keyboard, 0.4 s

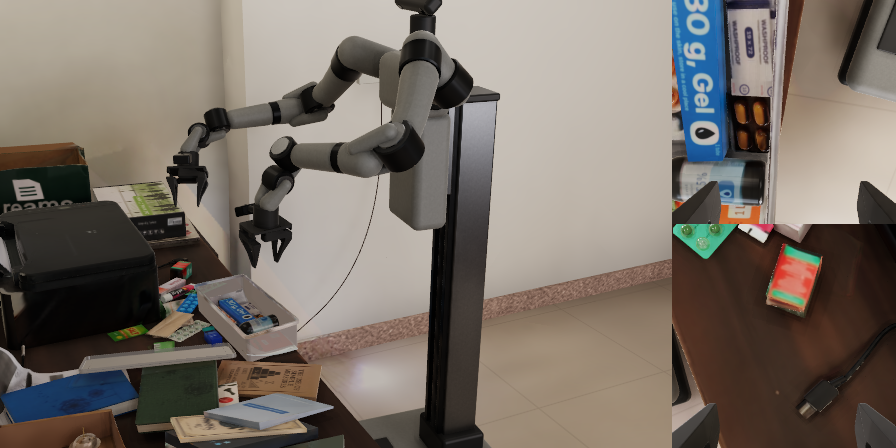R -391 664 1986, 2 82 -58, -100 0 -3, 55. L -160 693 1664, -5 100 7, 82 0 57, 55. Base. Camera 832, 0 34 94, 100 0 0

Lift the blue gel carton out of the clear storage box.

B 20 1 -0.1
